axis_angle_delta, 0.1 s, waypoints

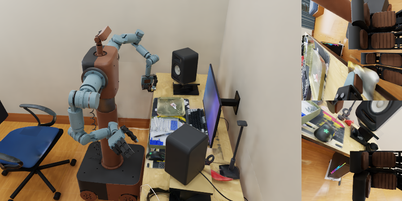R 270 -425 140, 76 1 -65, 0 100 0, 145, tips -79 -43 124, -126 -204 92, -101 -217 86, -14 -82 62, 5 -92 53. L 303 468 -12, 40 -85 -34, -46 13 -88, 8, tips -66 83 98, -68 103 102, -43 106 97, -12 82 60, 8 92 54. Camera 495 -1561 1272, -9 82 -56, 99 10 0

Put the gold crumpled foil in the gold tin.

right position: 0.0 0.0 0.0; rotation: 0.88 0.45 -0.15 0.1; thumb: 0.0 0.0 0.0
left position: 0.0 0.0 0.0; rotation: 0.07 0.91 -0.41 1.0; gripper: 0.3; index: 0.0 0.0 0.0; middle: 0.2 -0.6 -0.5; ring: 0.0 0.0 0.0; little: 0.0 0.0 -0.1
